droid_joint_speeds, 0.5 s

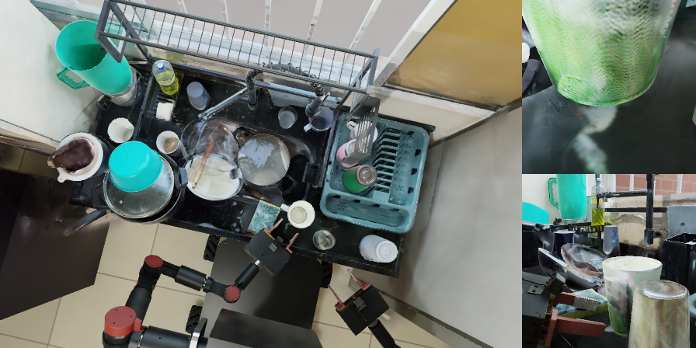R joints -134 29 -145 140 33 40 138, 239 -200 167, 63 76 17, 77 -63 -1, 70. L joints 59 83 10 -96 44 69 -89, 358 -9 31, 83 -47 -30, -49 -87 -1, 69. Camera 365 88 1422, 12 3 -99, 22 -97 0

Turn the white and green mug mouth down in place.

[0.00, 0.00, 0.00, 0.00, 0.00, 0.00, 0.00, 0.00, -0.04, 0.02, -0.02, 0.07, -0.03, -0.05, -0.03, 0.00]
